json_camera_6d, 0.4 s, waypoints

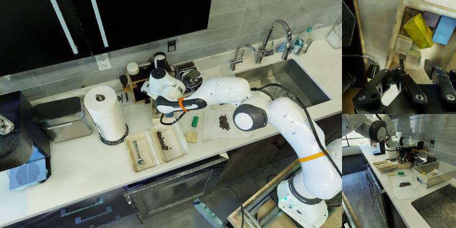R -81 -30 1393, -7 46 88, 33 85 -41, 45. Camera 1188, 0 -56 -83
{"arm": {"position": [-0.081, -0.030, 1.393], "rotation": [0.941, -0.265, 0.212, 0.332, 0.847, -0.415], "gripper": 0.045}}

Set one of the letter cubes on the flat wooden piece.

{"arm": {"position": [-0.082, -0.021, 1.407], "rotation": [0.941, -0.261, 0.218, 0.331, 0.848, -0.413], "gripper": 0.046}}
